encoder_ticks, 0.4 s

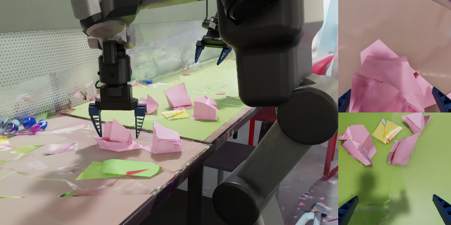R joints -55 -100 68 -87 35 -66 -10, 333 -332 167, 5 62 -79, 100 -9 -1, 101. L joints -64 64 -73 -107 -105 -72 -89, 328 223 24, -1 -1 -100, -87 -49 1, 101. Camera -302 913 373, 53 -80 -29, -83 -55 0
1426,912,2822,1053,2445,1293,1940,101,1324,2779,1213,830,857,1232,1040,101

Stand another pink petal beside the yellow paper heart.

1426,912,2822,1053,2445,1293,1940,101,1326,2777,1211,832,855,1234,1040,50
